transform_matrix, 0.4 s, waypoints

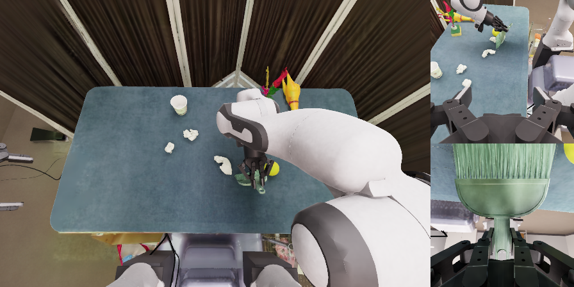R 354 -179 135, -81 -17 -56, 20 -98 0, 21. L 292 378 439, 10 -71 -70, -99 -14 0, 85. Camera 224 -16 849, 37 -1 -93, 1 -100 1
right matrix: 0.551 0.204 -0.809 0.354 0.117 -0.979 -0.167 -0.179 -0.826 -0.002 -0.563 0.135; gripper: 0.021
left matrix: 0.099 -0.990 0.101 0.292 -0.689 -0.142 -0.711 0.378 0.718 0.001 -0.696 0.439; gripper: 0.085

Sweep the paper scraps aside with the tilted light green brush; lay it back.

right matrix: 0.555 -0.110 -0.825 0.388 -0.064 -0.994 0.089 -0.158 -0.830 0.003 -0.558 0.134; gripper: 0.000
left matrix: 0.100 -0.990 0.102 0.292 -0.688 -0.143 -0.712 0.378 0.719 0.001 -0.695 0.439
